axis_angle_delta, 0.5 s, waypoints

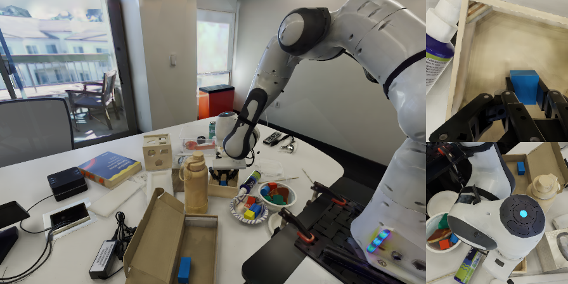R 566 -11 18, -1 0 -100, 60 80 -1, 29. Camera 22 541 631, 67 -59 -46, -65 -76 2

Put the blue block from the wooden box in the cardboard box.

position: -1.3 -0.1 8.7; rotation: 0.89 0.46 -0.03 0.2; gripper: 0.0
